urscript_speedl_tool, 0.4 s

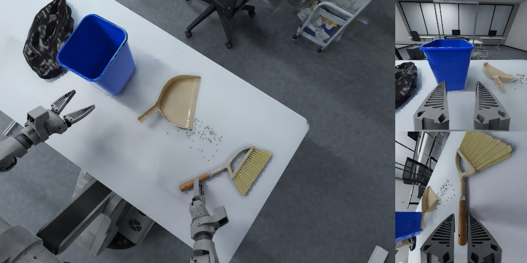R 5 1066 -29, -7 70 71, 31 69 -65, 39. L -460 949 306, 53 44 72, 81 -1 -59, 93. Camera 1104, 0 98 18, 100 0 0

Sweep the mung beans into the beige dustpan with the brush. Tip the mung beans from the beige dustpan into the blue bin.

speedl(in_tool([0.005, -0.009, -0.036, -0.07, 0.09, -0.06]), a=5) # right
rq_move(170) # right
speedl(in_tool([-0.007, 0.101, 0.065, -0.08, -0.11, 0.06]), a=5) # left
rq_move(85) # left
